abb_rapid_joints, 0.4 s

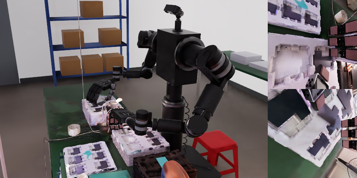R joints 97 -63 -74 -76 -62 -64 76, 441 -436 124, -3 88 -47, 99 -3 -13, 93, tips -33 89 163, 12 188 210, 8 212 184, 10 231 154. L joints 47 72 130 66 56 58 94, 420 108 129, -65 -57 -49, -73 64 22, 54, tips -24 -98 158, -25 -153 166, -32 -175 142, -31 -191 113. Camera 906 1610 985, -32 -88 -34, -94 34 0
T_ROB_R: MoveAbsJ [96.6,-63.0,-74.3,-75.8,-62.1,-64.4,76.0], vmax, fine, tool0;
T_ROB_R: g_MoveTo 93.4;
T_ROB_R: Set_thumb [-32.5,88.6,162.5];
T_ROB_R: Set_index [11.6,188.1,209.6];
T_ROB_R: Set_middle [7.5,212.0,184.0];
T_ROB_R: Set_ring [9.5,231.4,154.1];
T_ROB_L: MoveAbsJ [47.1,72.0,129.5,66.0,55.8,58.2,93.9], vmax, fine, tool0;
T_ROB_L: g_MoveTo 53.7;
T_ROB_L: Set_thumb [-23.7,-97.7,158.0];
T_ROB_L: Set_index [-25.1,-152.7,166.2];
T_ROB_L: Set_middle [-32.0,-174.5,142.4];
T_ROB_L: Set_ring [-31.5,-190.9,113.2];

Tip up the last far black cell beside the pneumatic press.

T_ROB_R: MoveAbsJ [94.9,-61.2,-74.0,-84.2,-63.3,-60.8,83.6], vmax, fine, tool0;
T_ROB_R: g_MoveTo 93.5;
T_ROB_R: Set_thumb [-32.1,89.1,162.0];
T_ROB_R: Set_index [11.3,188.0,209.5];
T_ROB_R: Set_middle [7.1,211.7,183.8];
T_ROB_R: Set_ring [9.2,231.2,154.0];
T_ROB_L: g_MoveTo 53.0;
T_ROB_L: Set_middle [-31.8,-174.9,142.6];
T_ROB_L: Set_ring [-31.1,-191.5,113.6];
